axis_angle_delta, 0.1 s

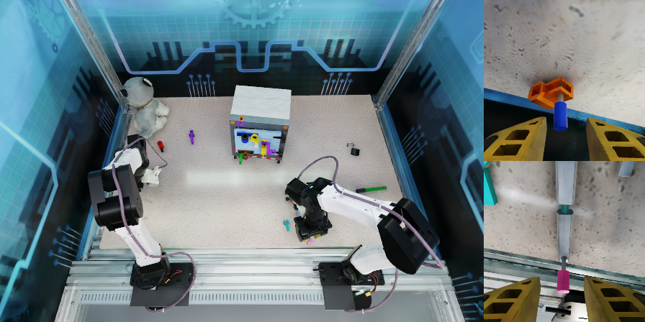R 110 -180 46, -26 -5 -97, 27 -96 -2, 32. L 298 470 47, -6 52 -85, -94 -32 -13, 31. Camera -151 34 984, 51 1 -86, 0 -100 -1

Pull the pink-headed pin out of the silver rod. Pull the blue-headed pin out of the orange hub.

right position: -0.2 -0.1 -0.8; rotation: -0.20 -0.26 -0.95 1.1; gripper: 3.1
left position: 0.6 -0.2 -0.6; rotation: -0.48 -0.86 -0.19 2.3; gripper: 3.0
